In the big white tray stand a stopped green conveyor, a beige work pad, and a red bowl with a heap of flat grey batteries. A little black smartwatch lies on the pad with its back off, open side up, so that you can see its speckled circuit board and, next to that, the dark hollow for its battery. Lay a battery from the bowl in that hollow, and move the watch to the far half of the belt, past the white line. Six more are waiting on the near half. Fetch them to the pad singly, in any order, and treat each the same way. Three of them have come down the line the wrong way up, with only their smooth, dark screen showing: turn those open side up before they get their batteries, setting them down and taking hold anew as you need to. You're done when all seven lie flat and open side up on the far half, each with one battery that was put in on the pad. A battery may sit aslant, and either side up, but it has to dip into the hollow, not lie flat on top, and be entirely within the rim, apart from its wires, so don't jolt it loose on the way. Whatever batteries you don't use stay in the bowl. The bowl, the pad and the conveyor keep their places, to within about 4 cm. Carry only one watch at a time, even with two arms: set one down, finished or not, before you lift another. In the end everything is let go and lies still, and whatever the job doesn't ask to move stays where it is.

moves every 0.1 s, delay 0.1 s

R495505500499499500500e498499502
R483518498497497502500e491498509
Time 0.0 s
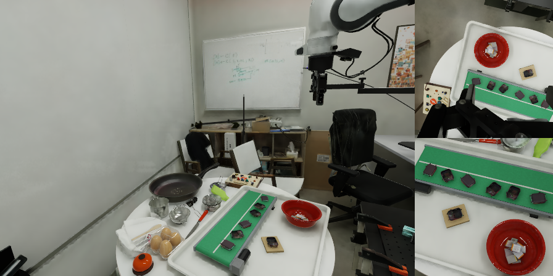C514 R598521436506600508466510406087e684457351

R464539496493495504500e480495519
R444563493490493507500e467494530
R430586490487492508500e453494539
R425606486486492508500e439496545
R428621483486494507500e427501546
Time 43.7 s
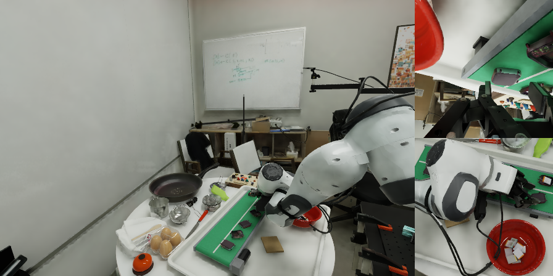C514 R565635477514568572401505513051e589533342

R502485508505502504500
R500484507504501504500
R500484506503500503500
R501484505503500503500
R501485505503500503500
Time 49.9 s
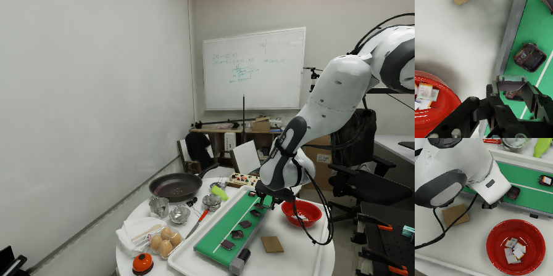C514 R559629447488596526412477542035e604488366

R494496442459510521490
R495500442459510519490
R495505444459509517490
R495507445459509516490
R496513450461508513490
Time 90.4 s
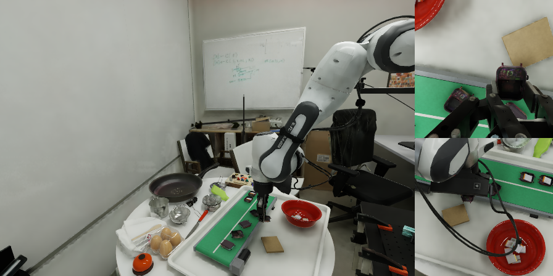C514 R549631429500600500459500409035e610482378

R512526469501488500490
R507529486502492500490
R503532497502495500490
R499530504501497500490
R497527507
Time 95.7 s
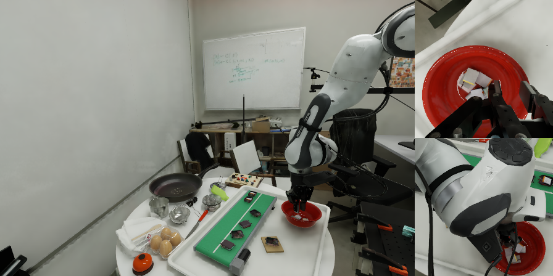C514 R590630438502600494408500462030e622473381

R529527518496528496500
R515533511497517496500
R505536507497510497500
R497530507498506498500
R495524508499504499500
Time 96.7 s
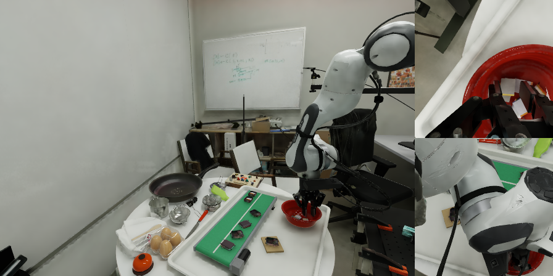C514 R603640442502599487400502497030e618480389

R496508509
R497507508
R499506506
R500504503
hold
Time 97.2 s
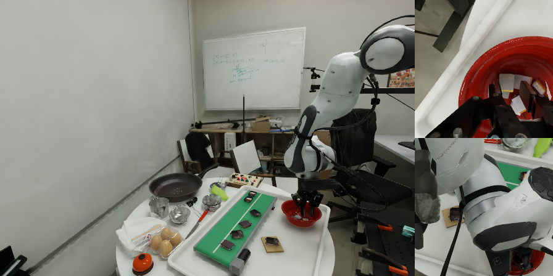C514 R603641444502599488400501497030e618481391

hold
R499498499
R500498499
R500498499
R500498499
R500498499
R500498499
R500498499
R500498499
R500501499
R500504498500501499500
R500509497
R500513497500502498500
R501516497
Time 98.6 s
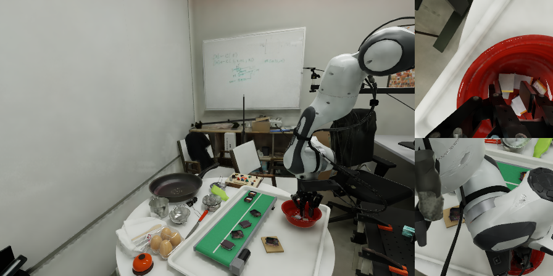C514 R602642444502599488400502498030e617482392

R502517499
R501515501
R501513502
R500510503
R500508503
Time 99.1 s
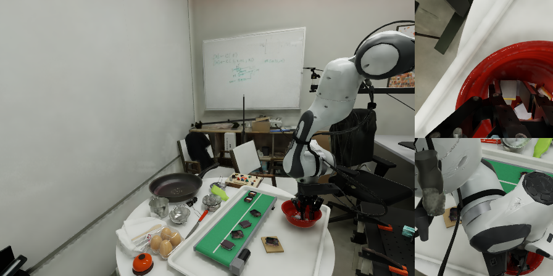C514 R603645443503599488400503500030e615484392

R500506503
R500506503
R500506503
R500505503
R501504502
R500503501
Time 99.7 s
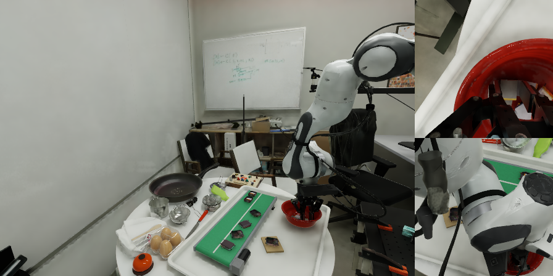C514 R603647444504599488400504500030e614485393

R500501500500499500470
R500500500500499500470
R500499500500499500473
R500498500500499500479
R500498500500499500479
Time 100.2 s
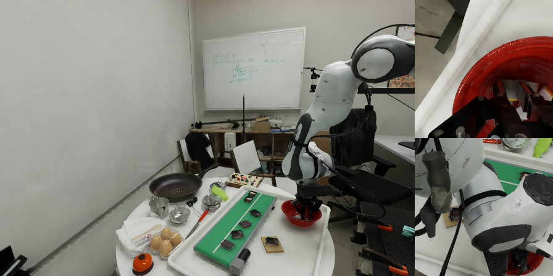C514 R603647444504599488400504500021e614486393

R501499500500500500479
R501499500
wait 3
R501494500500499500490
R500490500
R500478501502495501490
R499466501504491502490
R497455497506483503490
R496447492507477504490
R487450483507469504490
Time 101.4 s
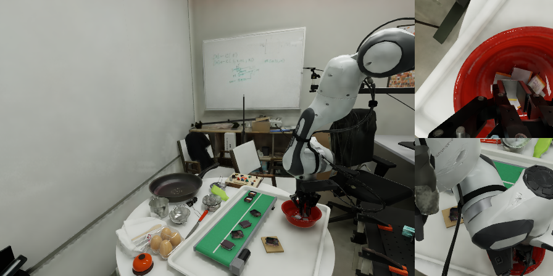C514 R601641447503600493401502490021e616482390

R479456475506465503490
R465469466504460502490
R454481460502457501490
R451490460501458500490
R451496463501460500490
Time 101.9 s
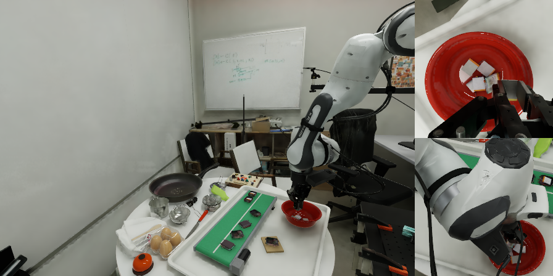C514 R588629439500600499416500446021e623473381

R460499473501468500490
R469499482501475500490
R482500492501484499490
R490501497501490499490
R496502499500494499490
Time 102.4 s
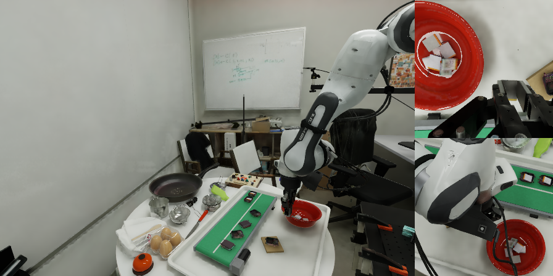C514 R575628430499600500438499422021e621472377

R498503499500496498490
R499503500
R499503500
R499502500
R499502499
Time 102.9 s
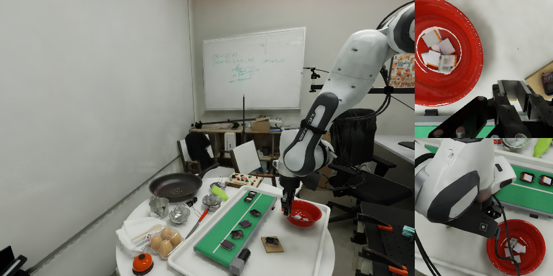C514 R574627430499600500441500419021e621473377

R499502499
R500502499
R500501498
R500500498
hold
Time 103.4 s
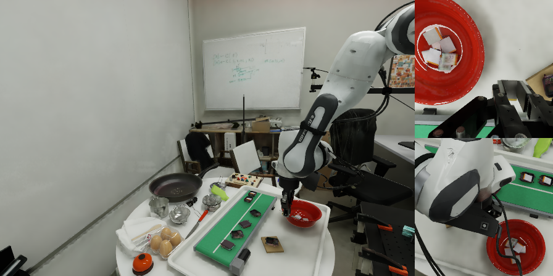C514 R574628430500600500443501418021e620473377

hold
hold
hold
hold
hold
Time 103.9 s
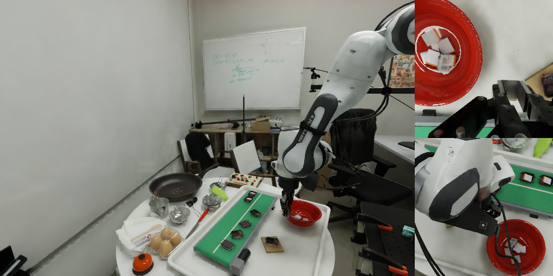C514 R574628429501600500442500418021e620473377

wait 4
R498501497
R495503495500498500490
R487508488500494499490
R480514483499490499490
R470522476499486498490
R464528472499482497490
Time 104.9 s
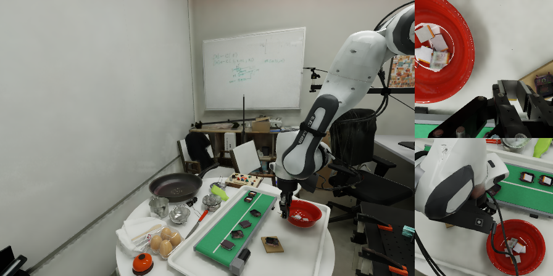C514 R571629426502600500446501416021e618474376

R463530472499481497490
R463531473498481497490
R470526480498484498490
R477521487498487498490
R485515495499491499490
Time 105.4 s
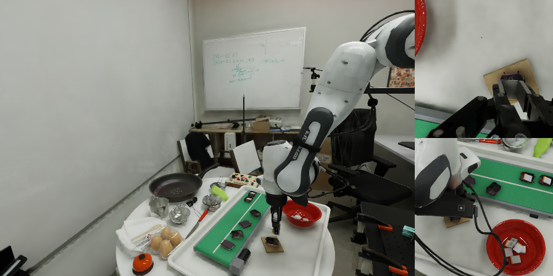C514 R559637415505600499463501407021e610481373

R491510498499493500490
R494507500499495500490
R496505500499496500490
R497504499499496500490
R498503499499497501490
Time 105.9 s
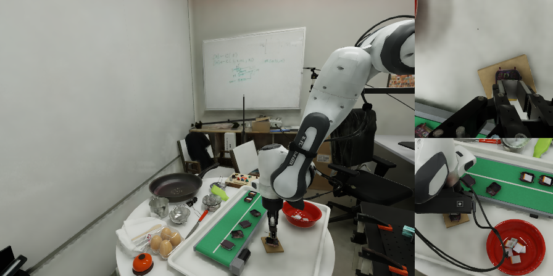C514 R556639414507600499468502405021e608483373

R498504499499497501490
R498503499
R498503500
R498502500
R499501501
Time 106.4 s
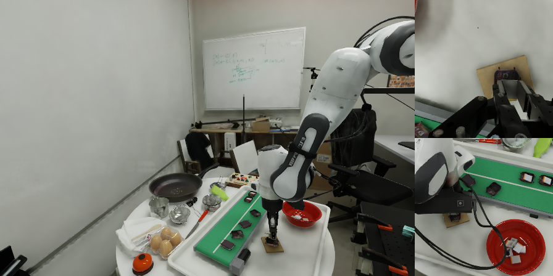C514 R556640414507600499471501404021e607484373

hold
hold
hold
hold
hold
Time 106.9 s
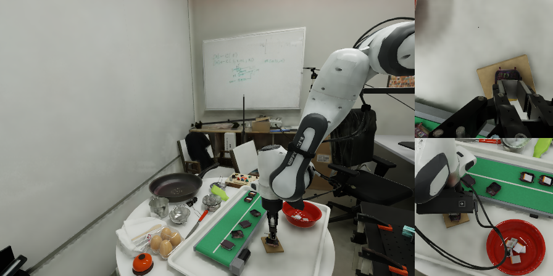C514 R556640414506600498470500405021e607484374

hold
hold
hold
hold
hold
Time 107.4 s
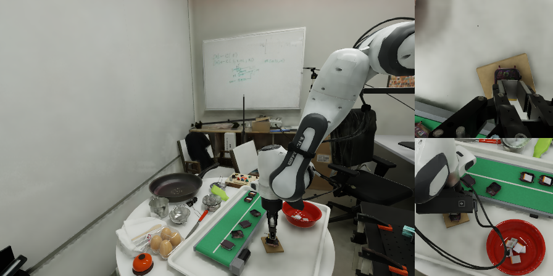C514 R556640414506600498470500405021e607484374

hold
R501502499
R501504499
R502507499500500501490
R502509500501500502490
R503510500
R503509500
R503507500
R502505500
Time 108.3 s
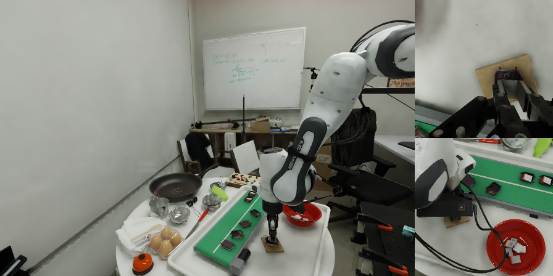C514 R556643414504600499470501405021e606486374

R502503500
hold
hold
hold
hold
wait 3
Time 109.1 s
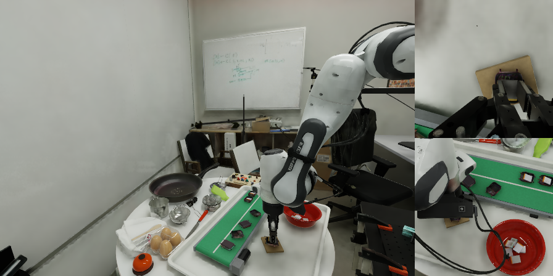C514 R556644414504600499470501405021e606486375

R500500500500500500535
R500499500500500500535
R500499500500500500534
R500499500500500500524
R500499500500500500515
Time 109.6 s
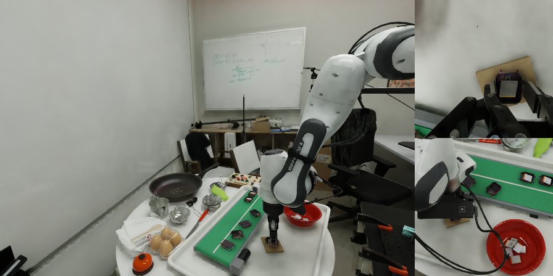C514 R556644414504600499470501405045e606486375

R500499500500500500505
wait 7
R499501500500500501500
R498504500
R498506500500500502500
R498509500501500503500
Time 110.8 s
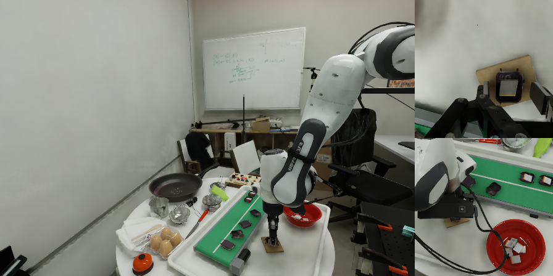C514 R556644414503600500470501405055e606486375

R498509501
R499509501
R499508500
R499506500
R499505500
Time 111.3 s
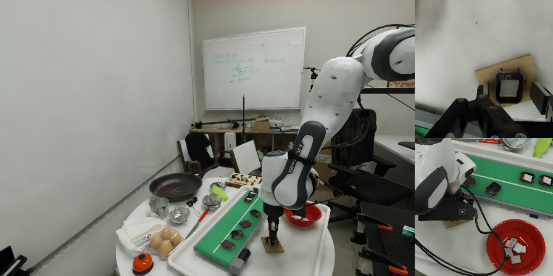C514 R555645414501600500470501405055e606487376

R499504500
R499504501
R499504501
R499503501
R498502501
R497501500
R497500500
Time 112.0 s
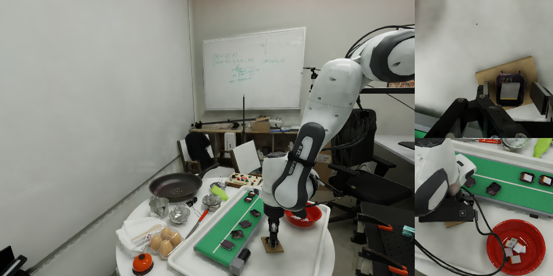C514 R556647414501600501470501405055e605488376

R498500500
hold
hold
hold
hold
R500500500500500500460
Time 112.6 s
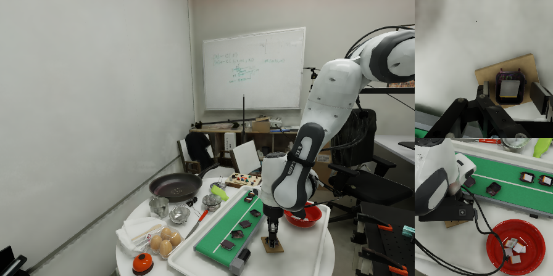C514 R555647414501600501470501405055e605488376

R500500500500500500460
R500500500500500500460
R500500500500500500460
R500500500500500500464
R501500500500500500464
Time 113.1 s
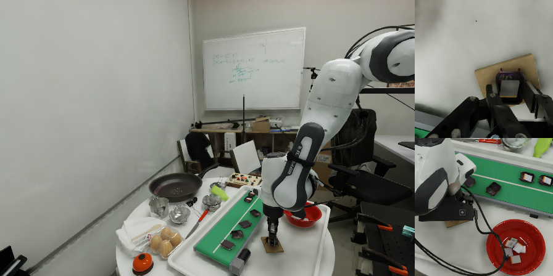C514 R555647414500600501470501405035e605488376

R501500500500500500464
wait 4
R500499500
R500498500
R500491500
R500484500
R499471503500498500490
R499458506500496500490
R497452516499487499490
R496451523499479498490
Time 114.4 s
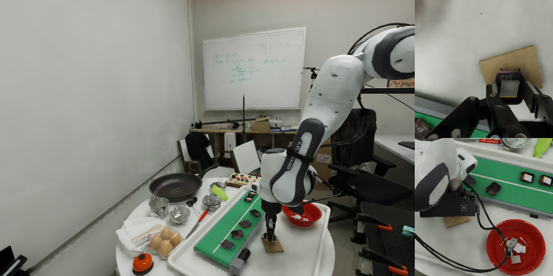C514 R553643416499600501471501404035e606486376

R490461541499467498490
R484472556499458497490
R479484573500449497490
R473493581500444497490
R470501581500443497490
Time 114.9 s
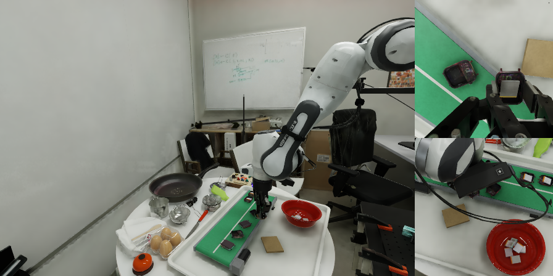C514 R547630435498600501519502402035e612483384

R468506579500444497490
R470511566500452497490
R473514556500459497490
R479518539500470497490
R484520526500479497490
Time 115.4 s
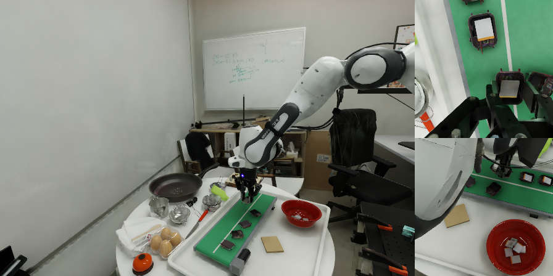C514 R540630460497600501570502429035e612493399

R489520514500487497490
R493518507501493496490
R496513503501496496490
R497509502501497497490
R498504502501498497490
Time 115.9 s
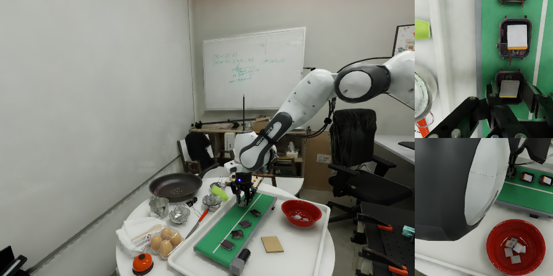C514 R536638466497600500581502441035e609502404

R499501502501498497490
R499499502501499497490
R499499502501499497490
R499499502501499497490
R500499502501499497490
